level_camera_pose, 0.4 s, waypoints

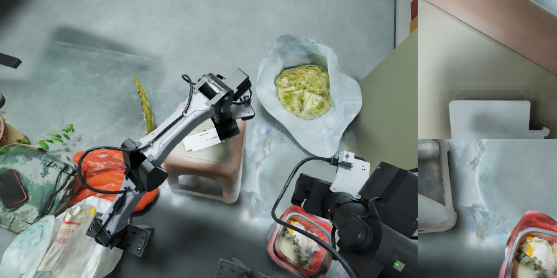R 252 487 74, 15 88 46, 95 0 -31, 94. L 57 658 315, 19 98 8, 32 2 -95, 80. Camera 1199, 0 93 38, 100 0 0
R563622268515588546595500469094 L514664329519598508532502405080

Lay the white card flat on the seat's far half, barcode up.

L514669328515599505534500406079
